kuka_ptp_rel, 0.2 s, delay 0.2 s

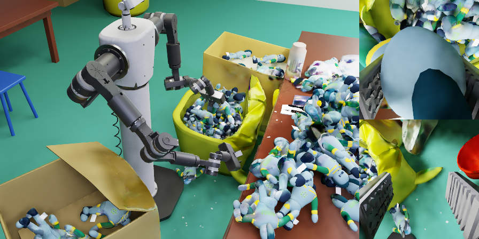R joints -41 80 9 -45 122 29 -39, 599 -19 490, 24 77 -59, 60 -59 -53, 46. L joints -95 -91 146 -111 30 135 65, 382 347 571, 12 55 -83, -97 22 1, 47. Camera 824 -1538 1767, -28 78 -56, 94 34 0

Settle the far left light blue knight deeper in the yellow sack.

R: GRIP(44.0)
L: PTP_REL {A1 1.63, A2 -0.27, A3 -1.23, A4 -0.04, A5 2.67, A6 -1.37, A7 1.14}
L: GRIP(0.0)
